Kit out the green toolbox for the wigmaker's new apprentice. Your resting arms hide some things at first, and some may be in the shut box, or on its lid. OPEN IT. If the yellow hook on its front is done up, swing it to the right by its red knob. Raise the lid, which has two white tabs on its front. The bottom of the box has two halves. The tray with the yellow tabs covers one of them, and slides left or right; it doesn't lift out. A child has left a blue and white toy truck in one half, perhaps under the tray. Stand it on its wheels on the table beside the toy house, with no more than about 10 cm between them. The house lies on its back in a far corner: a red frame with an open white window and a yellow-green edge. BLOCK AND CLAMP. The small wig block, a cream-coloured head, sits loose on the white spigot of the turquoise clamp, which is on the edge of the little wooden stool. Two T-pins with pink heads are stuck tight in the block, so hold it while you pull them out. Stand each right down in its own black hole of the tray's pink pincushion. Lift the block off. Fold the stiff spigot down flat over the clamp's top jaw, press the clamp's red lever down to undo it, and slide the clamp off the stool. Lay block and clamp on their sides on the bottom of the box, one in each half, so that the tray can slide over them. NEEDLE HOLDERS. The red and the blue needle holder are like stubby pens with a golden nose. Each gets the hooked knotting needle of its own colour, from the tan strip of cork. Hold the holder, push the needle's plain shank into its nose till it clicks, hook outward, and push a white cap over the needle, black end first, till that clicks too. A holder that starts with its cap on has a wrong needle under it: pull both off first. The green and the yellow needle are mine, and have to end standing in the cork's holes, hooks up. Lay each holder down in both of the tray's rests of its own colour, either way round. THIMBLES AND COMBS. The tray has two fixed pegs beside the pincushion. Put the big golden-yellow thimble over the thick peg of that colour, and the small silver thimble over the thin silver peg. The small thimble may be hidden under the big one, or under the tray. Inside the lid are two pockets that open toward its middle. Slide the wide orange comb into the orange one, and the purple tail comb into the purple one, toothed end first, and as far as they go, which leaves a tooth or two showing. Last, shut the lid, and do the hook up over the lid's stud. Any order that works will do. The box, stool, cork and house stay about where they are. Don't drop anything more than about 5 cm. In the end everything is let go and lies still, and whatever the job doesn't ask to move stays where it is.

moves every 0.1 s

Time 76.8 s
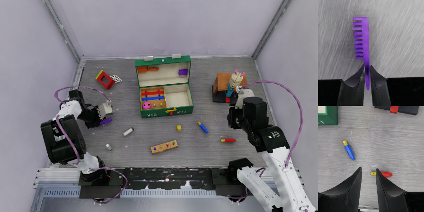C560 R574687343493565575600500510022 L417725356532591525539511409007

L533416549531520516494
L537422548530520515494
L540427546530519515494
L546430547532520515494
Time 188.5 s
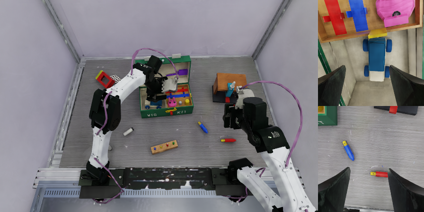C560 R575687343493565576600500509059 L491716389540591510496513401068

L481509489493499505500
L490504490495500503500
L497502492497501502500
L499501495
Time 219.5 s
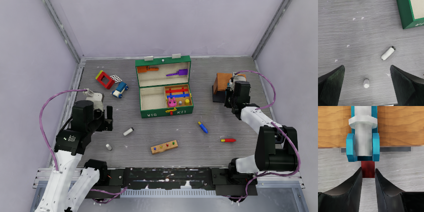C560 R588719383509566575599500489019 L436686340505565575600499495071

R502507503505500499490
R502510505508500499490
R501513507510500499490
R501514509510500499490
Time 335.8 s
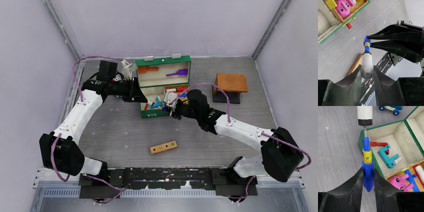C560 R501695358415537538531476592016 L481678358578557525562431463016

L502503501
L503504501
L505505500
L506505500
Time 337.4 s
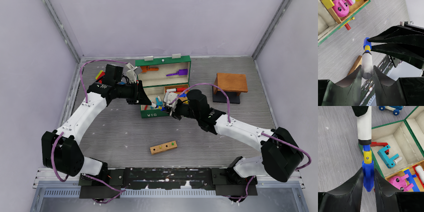C560 R501695358415537538531476592016 L485682358578557525562431464016

L507505501
L505503501
L504503501
L504503501
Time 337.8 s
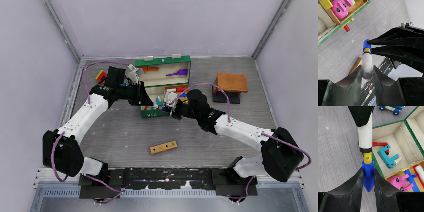C560 R501695358415537538531476592016 L487684357578557525562430464016

L505504501
L506505501
L504504500
L503503500
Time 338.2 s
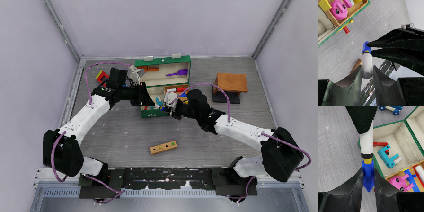C560 R501695358415537538531476592016 L489685358578556526562431463016

L501502500
hold
hold
R498496500501500501490 L502504499499501500490
R496492499502499502490 L505507498498501500490
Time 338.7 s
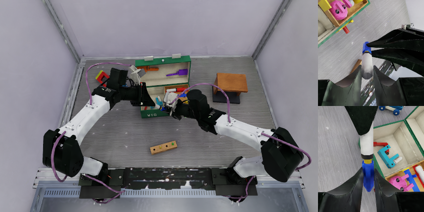C560 R501695358415537538531476592016 L489685357578556526562431463016

R494489499503498503490 L507510497
R493485499504497505490 L508512496497501501490
R493485500504497505490 L507511497497501501490
R494485500504498504490 L504509498496501501490
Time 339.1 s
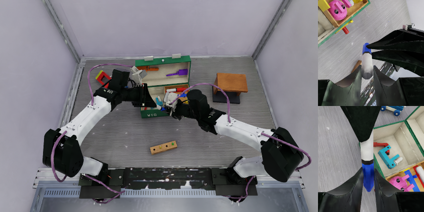C560 R501695358415537537530476592016 L490686357578557526562431463016

R494486500504498504490 L503508498496501500490
R494486500504498504490 L503508498496501500490
R496490501503499503490 L502505500497501500490
R498493501502500502490 L500502501499501500490
R500497502501501500490 L500501501
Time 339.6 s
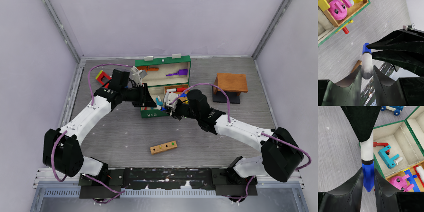C560 R501695358415537537530476592016 L491686357578557526562431464016

R501500502501502499490
R501500502
R501500502
R501500502
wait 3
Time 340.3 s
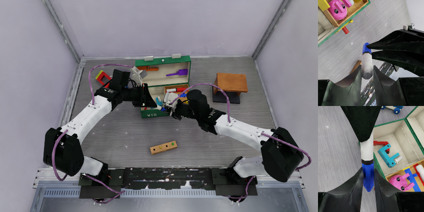C560 R501696358415538538531476592016 L491687357578557525562430464016

R500498501
R500498501
R499498501
R499498501
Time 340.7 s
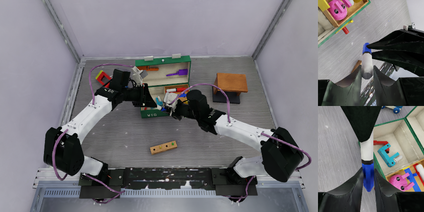C560 R501696358416538538531476592016 L491687357578557525562431463016

R499498501
R500498501
R500498501
R500498501
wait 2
L500500500499499499514
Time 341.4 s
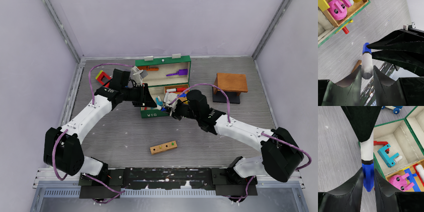C560 R501696358416538538531476592016 L491687357578557525562431463016

L500500500499499499508
L501500500499500499507
R500502498
R501505497 L501499501
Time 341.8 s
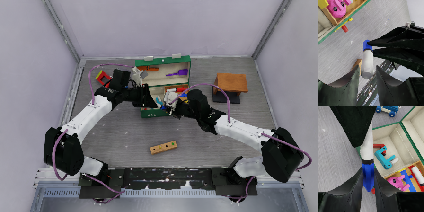C560 R501694359415535540533474591016 L491687357579557524562430464024

R501505497497499499490 L501499502
R501505497497499499490 L501499502
R501505497497499499490 L501499502
R501505497498499499490 L501499502
R500505497 L495496501
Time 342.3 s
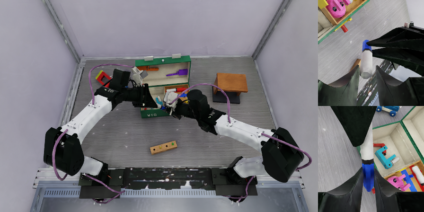C560 R501694359416536540532474591016 L491687357579557524562430464024

R500504497 L490493499
R500503498 L482487496
R501503499 L473482493
R501503499 L475483492503499502500
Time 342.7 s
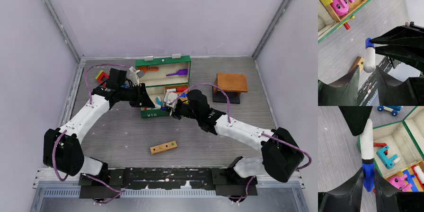C560 R501695358415536539531475592016 L487686357579557524562429466024

R500502499 L479486492506498504500
R515499497499500493490 L484493493506498505500
R530497495499500486490 L484499495506497506500
R537492501499499480490 L482504497505495508500
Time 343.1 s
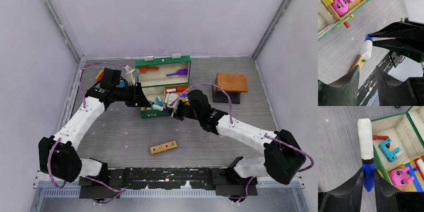C560 R506696357418543538530475592016 L484682355578556527562431463024

R536484510500498477490 L480508498505494509500
R527484524498496474490 L478511497505493510500
R523493530495495471490 L476514496504492511500
R518505539491493469490 L470516496506490513500
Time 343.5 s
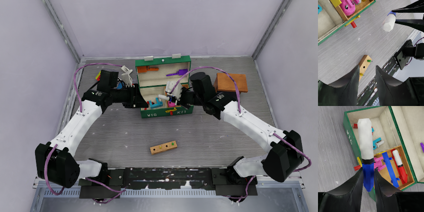C560 R512685366427557538523468592016 L480682354574558533567436462024

R517513541489492469490 L465517496507488515500
R518519543488491470490 L448518492511483522500
R520523543487490471490 L433519489515478527500
R526540539486488472490 L416518482517473534500
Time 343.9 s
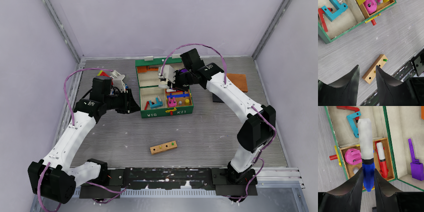C560 R513686384441575528509471595016 L469684351560563550580451465024

R530555535484487473490 L405517478517469538500
R532565520484488477490 L406515475513470539500
R529564510486489481490 L409515473508470537500
R522547500490491487490 L427517478503476531500
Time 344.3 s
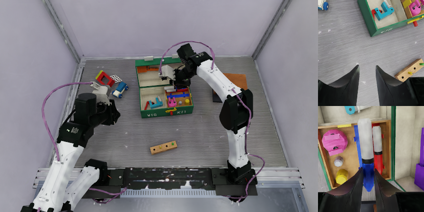C560 R521704394455588512496485599016 L448682344527561574596481481024

R514527499494493491490 L443517482499481524500
R508512500497495495490 L462518489496488518500
R506506500498497496490 L473516492496491513500
R506506500498499497490 L481513495497494509500
